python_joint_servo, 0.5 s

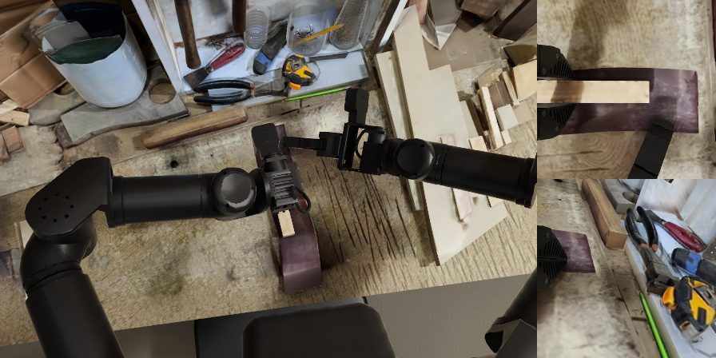R joints -81 -53 113 -103 -139 3 -6, 503 -59 16, 39 67 -63, 5 -70 -71, 0. L joints 92 155 74 -112 163 -8 75, 377 -22 30, 8 0 -100, 10 -100 1, 26. Camera 153 32 993, 26 -3 -96, -13 -99 0
right.servo_j([-1.421, -0.927, 1.978, -1.790, -2.434, 0.054, -0.099])
right.gripper.move(0.000)
left.servo_j([1.598, 2.698, 1.285, -1.961, 2.840, -0.138, 1.314])
left.gripper.move(0.026)

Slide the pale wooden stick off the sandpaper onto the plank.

right.servo_j([-1.421, -0.928, 1.982, -1.789, -2.436, 0.060, -0.105])
left.servo_j([1.605, 2.700, 1.277, -2.011, 2.841, -0.181, 1.328])
left.gripper.move(0.000)
